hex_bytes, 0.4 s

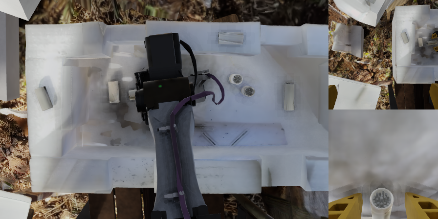R -58 855 -54, -26 96 -5, 18 0 -98, 39. L -313 480 -167, -2 88 48, 100 1 1, 93. Camera 869, -3 99 -10, 100 3 0

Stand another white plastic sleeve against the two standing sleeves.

7F58007FE800800800927800800800800800800000
